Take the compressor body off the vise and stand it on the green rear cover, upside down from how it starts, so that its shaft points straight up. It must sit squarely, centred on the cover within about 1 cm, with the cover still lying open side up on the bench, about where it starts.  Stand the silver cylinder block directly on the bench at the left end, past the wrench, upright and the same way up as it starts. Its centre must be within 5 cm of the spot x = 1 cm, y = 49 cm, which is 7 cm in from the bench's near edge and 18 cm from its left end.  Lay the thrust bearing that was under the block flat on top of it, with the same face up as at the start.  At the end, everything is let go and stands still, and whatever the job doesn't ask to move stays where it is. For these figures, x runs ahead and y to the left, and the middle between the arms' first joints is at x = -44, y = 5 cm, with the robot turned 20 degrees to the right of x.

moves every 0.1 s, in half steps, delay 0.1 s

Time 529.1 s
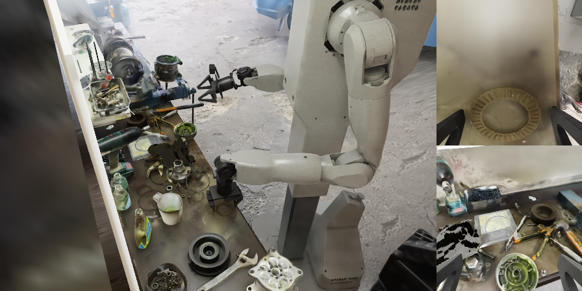C540 R482709584406533490490500599089e641702593 L511767472501600501597499525081e619710471

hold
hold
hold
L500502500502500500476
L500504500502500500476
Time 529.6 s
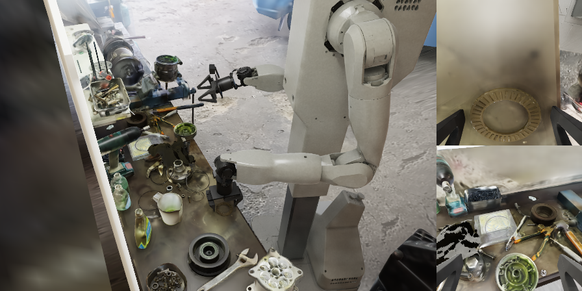C540 R482709584406533490490500599089e641702593 L511767473501600500597499525076e619710471

L500504498500500500486
L500502498500500500495
L500502498500500500495
L500502498500500500495
L500502498500500500505
hold
L500496500
L500490500
L500470496
L503452492
L506428480e504496456
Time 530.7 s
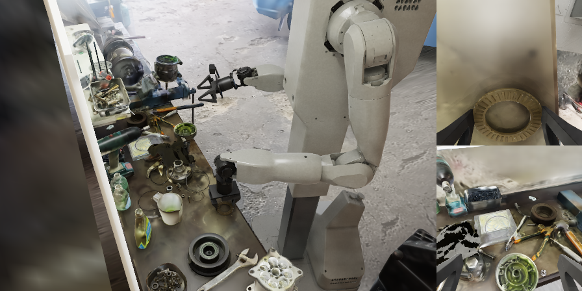C540 R482709584406533490490500599089e641702593 L511765473501600501597499525063e619710470

L511414469e505492442
L521414442498498500500
L527420424
L542438411498494500500
L551446396498494500500e545454367
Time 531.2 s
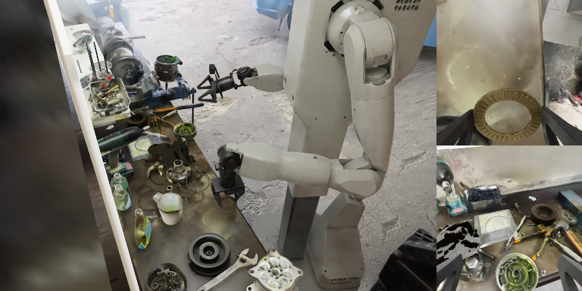C540 R482709584406533490490500599089e641702593 L515746461500600501596500528063e623706454

L559450377498492498500e557446374
L562450363496490500500e560440381
L561454369496490500500e562436391
L560462385496492498500
L557472394498494498500
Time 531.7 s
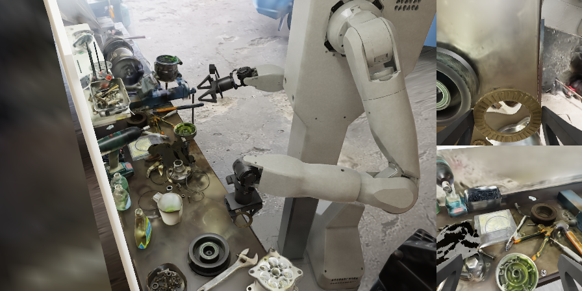C540 R482709584406533490490500599089e641702593 L528735430500600501593499537063e635694429

L553478402500496498500e555430424
L552488410e553420416
L557492394e554412412
L557494374494498497500e552420434
L556504390
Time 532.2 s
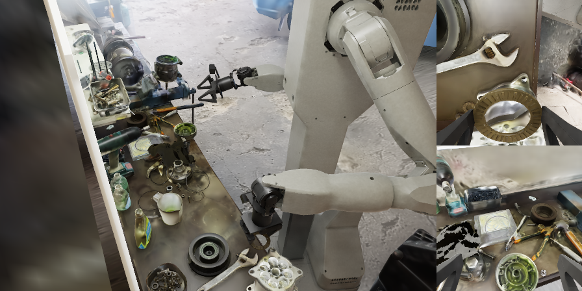C540 R482709584406533490490500599089e641702593 L539731403499600499592502540063e647680415

L552512426
L543514437e528456474
L528508456e518458471
L525502466
L510496483
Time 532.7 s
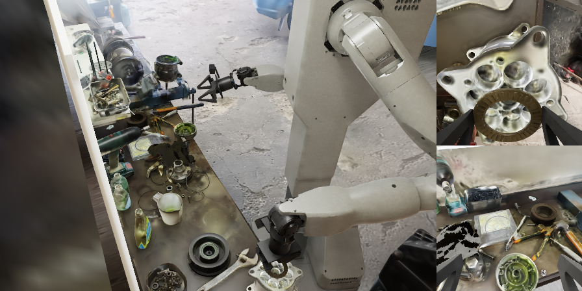C540 R482709584406533490490500599089e641702593 L548734389501600501592499539063e654670409

L502496498
L502500504
L502500504
L500498504
L500498504
hold
L499506506
L499512510
L501524516
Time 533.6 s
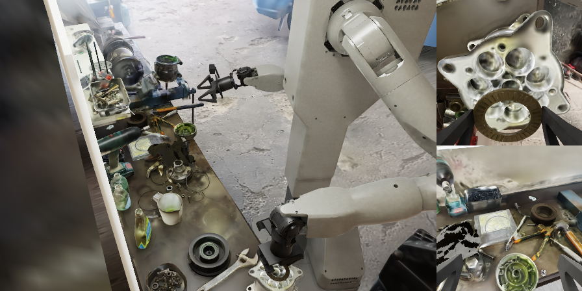C540 R482709584406533490490500599089e641702593 L548734389501600501592499539063e654670408

L499530516e498500498
L499526512e496498496
L502520504
L498512500
L496506496
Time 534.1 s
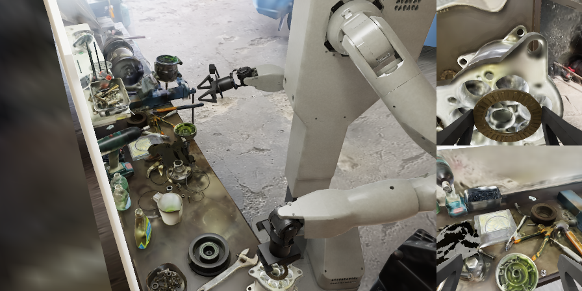C540 R482709584406533490490500599089e641702593 L548740392501600501592499538063e654670409

L498502498
hold
hold
hold
L500502498500500500518
L500502498500500500518
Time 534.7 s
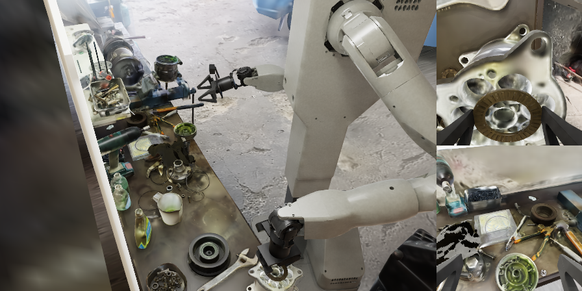C540 R482709584406533490490500599089e641702593 L548741392501600501592499539067e654670409

L500500500500500500512
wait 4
L500494500
L500486500
L500466500
L504450504
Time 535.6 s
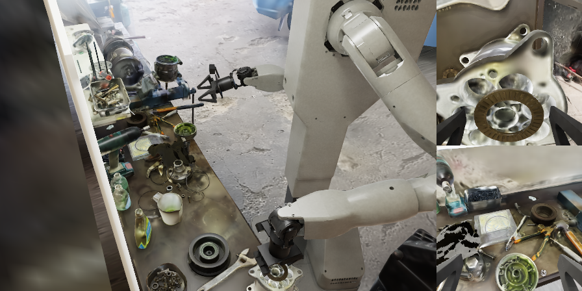C540 R482709584406533490490500599089e641702593 L548739392501600501592499539079e654670408

L505440506
L509440511
L509456511e509476485
L505470506e507478487
L504484502
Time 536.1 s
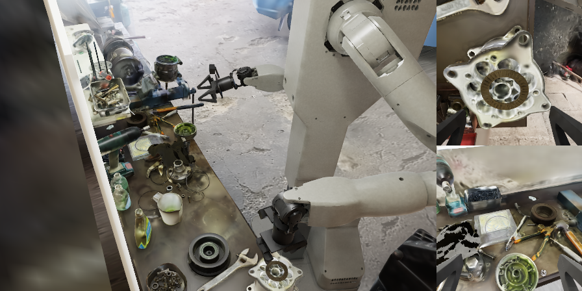C540 R482709584406533490490500599089e641702593 L549726394500600501592500539079e656666407

L502494500
hold
hold
hold
R499500514500498502500 L493498513500500502466
R496502528498498504500 L486496527500502504466
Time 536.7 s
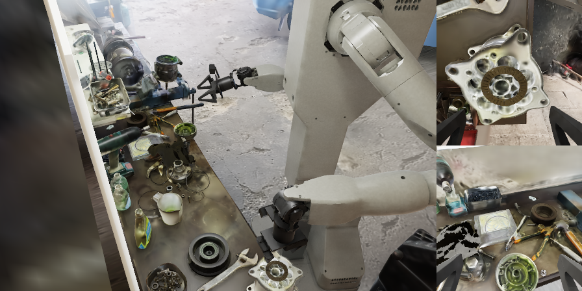C540 R482708584406533490490501599089e641702594 L549725394500600500592500539066e656665406

R493504560497494512500 L467494557497506510479
R491508584497492516500 L455490580497508514500
R490512616498490518500 L439484603496512520500
R487512623496488520500 L433480609494512522500
R485512629496488520500 L428480614494512524500e455516486
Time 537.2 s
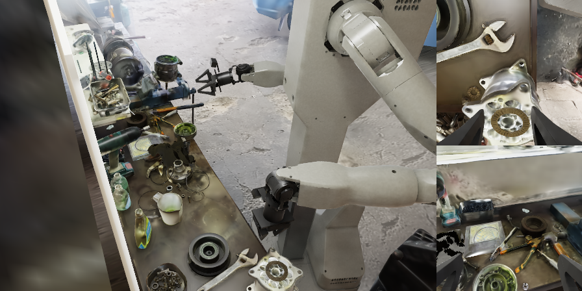C540 R479709606403517481482504598089e639701605 L539724416490599498594510532044e652669406

R483514629494488520500 L426478614496512524500e447516485
R481512627494486522500 L425474608494514522500
R479508629496488522500 L423472608494512524500
R479508633496488522500 L420472612494512526500
R479506631494488522500 L420472618494512526500
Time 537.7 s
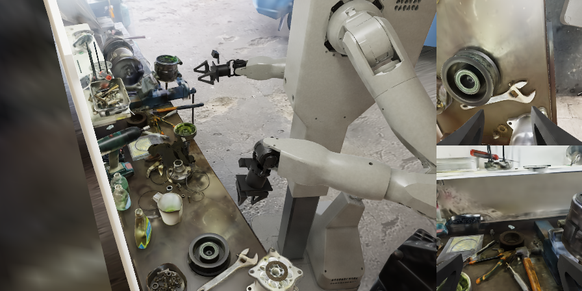C540 R477711634404499470470505595089e632700619 L526722442475597497594525523044e641675406

R479506633494490522500 L415472621494512528500e421576551
R476502634494490524500 L409470631495514530500e417590573
R473502626494490522500 L407472649497514530500e414596593
R470502620496490520500 L409472655498514528500e409592601
R464498587497492516500 L405470652498514528500e408586609
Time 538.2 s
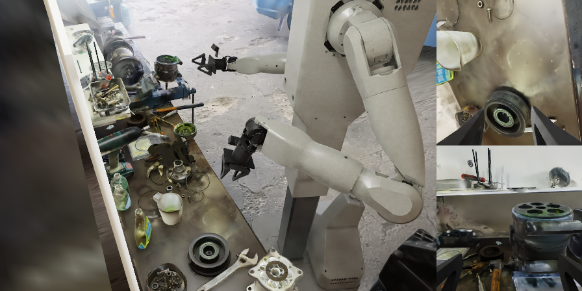C540 R473714665410479461459504591089e614699632 L511719467458591496590542511044e626688416

R459494563497496512500 L405470650498514528500e412578615
R458492523499498508500 L409470649498514528500e418570619
R460492501 L416472643498514526500e426558620
R473500486 L423476630498512522500e436546611
R483504490 L430478616498510520500e445534602
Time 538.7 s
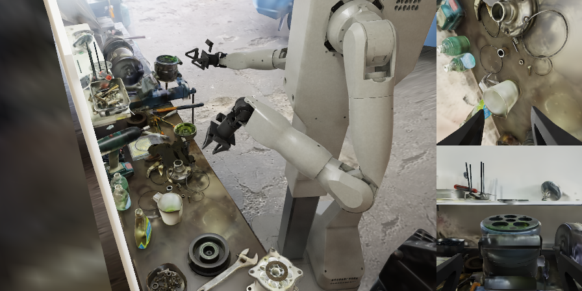C540 R464711675414472458456501590089e597698638 L493715499441581498581559500044e610703439

R492502497 L451484580499506514500
L470490548499504510500
L483494515
L490500499e503504512
Le505504510
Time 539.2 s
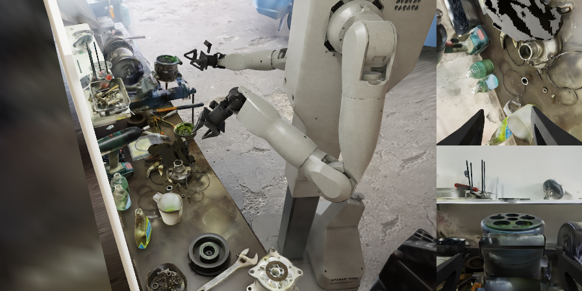C540 R463712674414472457455501590089e596698638 L485712514434575500575566496044e602708453

hold
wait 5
R496500500
R492500499
R488498497
R484498495
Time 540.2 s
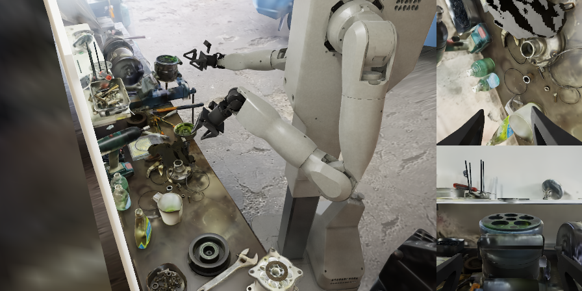C540 R462712674414472458456501590089e595698637 L484712513434575500575566496044e603708453

R486498497
R486498497
R486500497
R488500495
R488498495
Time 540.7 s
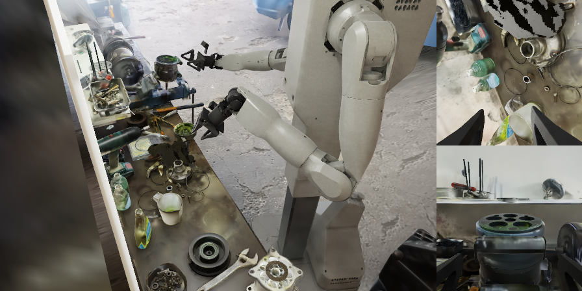C540 R459712673414472458456501590089e592698637 L484712513434575500575566496044e603708453

R486498495
R488500495
R490498495
R492498495
R494500497
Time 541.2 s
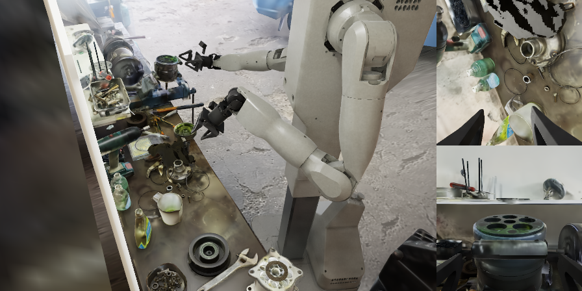C540 R456712672414472458456501590089e590698637 L484712513434575500575566496044e603708453

hold
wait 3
R498500496
R494498496
R491498493
R487496493
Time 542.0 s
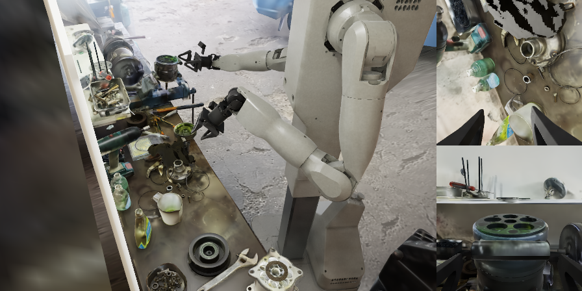C540 R455712671414472458456501590089e590698637 L484712513434575500575566496044e603708453

R488496495
R488498495
R488500495
R490500495
R488500495
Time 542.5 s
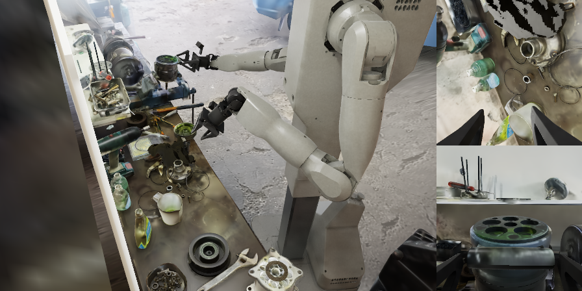C540 R452712670414472457455501590089e588698636 L484712513434575500575566496044e603708453

R486500495
R488500495
R488498495
R488500495
R490500495
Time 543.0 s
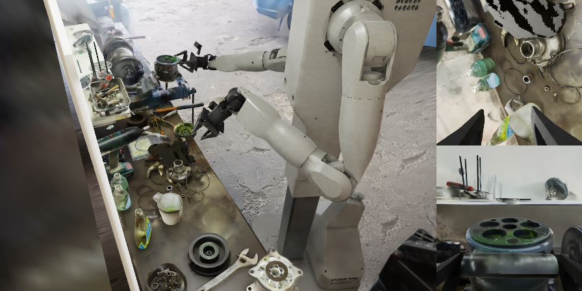C540 R450712669414472458456501590089e586698636 L484712513434575500575566496044e603708453

R490500495
R492500497
R494502497
hold
hold
